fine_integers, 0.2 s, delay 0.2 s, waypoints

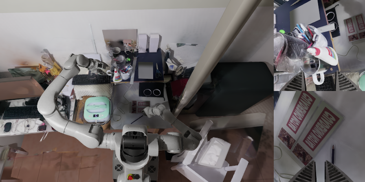R 409 -64 93, 24 41 -88, -72 -54 -45, 17. L 593 261 567, 41 -34 -85, -87 12 -47, 58. Camera -183 -16 1597, 49 1 -87, 3 -100 0
40931,-6392,9332,-23941,11330,-633,1692,59278,26074,56722,-18311,22705,-8243,5795

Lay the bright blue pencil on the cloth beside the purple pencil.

42785,-5531,13477,-24399,9125,-2837,1857,59346,26031,56772,-18243,22771,-8173,5980
